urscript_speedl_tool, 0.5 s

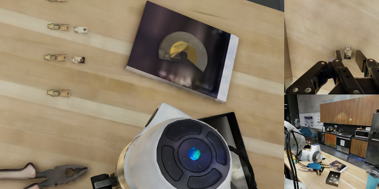R 158 676 59, 5 100 2, -96 5 -27, 31. Camera 695, 25 92 29, 96 -26 0

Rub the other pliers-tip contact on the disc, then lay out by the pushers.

speedl(in_tool([0.000, -0.001, -0.001, 0.00, 0.00, 0.00]), a=5)
rq_move(162)
